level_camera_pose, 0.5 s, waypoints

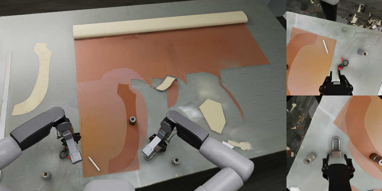R 191 1145 381, -8 99 -8, -72 0 69, 65. L -228 1084 360, 4 100 -2, -89 3 -45, 25. Camera 1191, 9 85 51, 99 -10 0
R548786345492599492428500569065 L443771340504600498411503455025

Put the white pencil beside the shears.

R528772368490599496457499590065 L465783323518596480425500433024
